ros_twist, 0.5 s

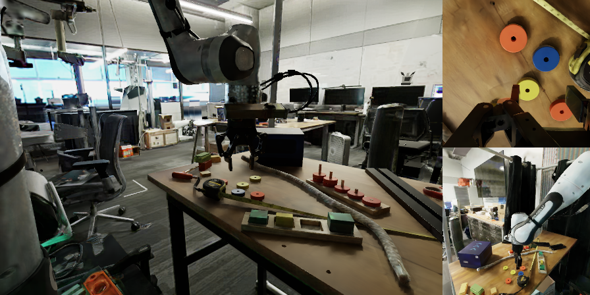R 495 131 72, 2 3 -100, -84 54 0, 50. Camera 62 -300 259, 63 75 -21, 76 -65 -2

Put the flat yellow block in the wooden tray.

twist: {linear: {x: 0.004, y: 0.120, z: -0.001}, angular: {x: -0.01, y: 0.00, z: 0.16}}
gripper: {position: 0.049}
